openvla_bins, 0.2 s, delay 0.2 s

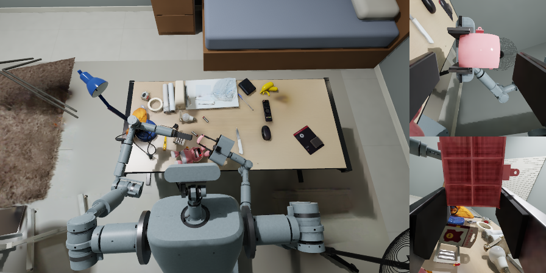R -20 18 1292, -88 -46 -4, 47 -88 -3, 46. L -85 4 1266, 97 23 0, 0 1 -100, 74. Camera 1402, 0 -37 -93

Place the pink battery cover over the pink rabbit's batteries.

128 128 128 128 128 128 122 143 131 127 130 130 134 215
